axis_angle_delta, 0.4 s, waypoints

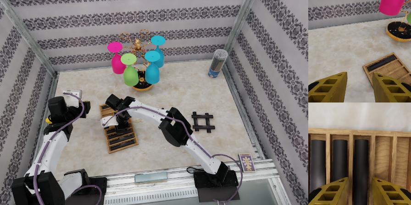R 282 167 32, -7 39 -92, 96 28 4, 30. L 356 312 187, 84 -14 -52, -17 -99 0, 33. Camera -127 -14 933, 53 -2 -85, -5 -100 0

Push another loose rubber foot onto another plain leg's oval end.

right position: 1.3 -5.4 3.5; rotation: -0.89 -0.44 -0.14 7.8; gripper: 3.0
left position: -2.0 -3.5 -0.8; rotation: -0.19 0.29 -0.94 11.9; gripper: 3.4
